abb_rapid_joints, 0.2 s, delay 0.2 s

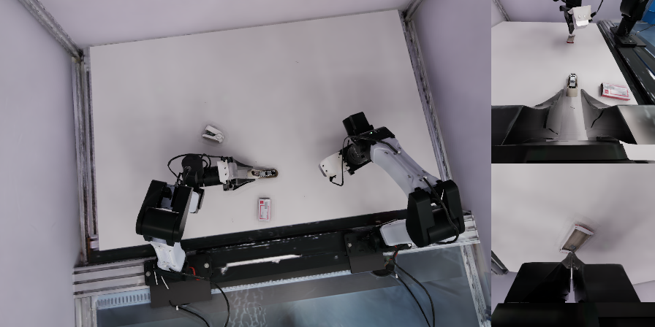R joints 11 92 53 -51 0 -101, 265 -294 38, -1 0 -100, 93 37 -1, 0. L joints -20 113 26 69 69 15, 256 54 57, 2 -100 -9, -100 -2 2, 31. Camera 61 96 1163, 20 -3 -98, -14 -99 0
T_ROB_R: MoveAbsJ [10.7,92.4,52.7,-51.0,-0.1,-101.2], vmax, fine, tool0;
T_ROB_R: g_MoveTo 0.0;
T_ROB_L: MoveAbsJ [-19.7,112.8,26.4,69.2,69.4,14.9], vmax, fine, tool0;
T_ROB_L: g_MoveTo 31.5;

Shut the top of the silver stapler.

T_ROB_R: MoveAbsJ [10.7,93.1,50.5,-47.6,-0.3,-101.4], vmax, fine, tool0;
T_ROB_L: MoveAbsJ [-22.5,102.3,30.8,41.2,63.6,28.2], vmax, fine, tool0;
T_ROB_L: g_MoveTo 8.9;
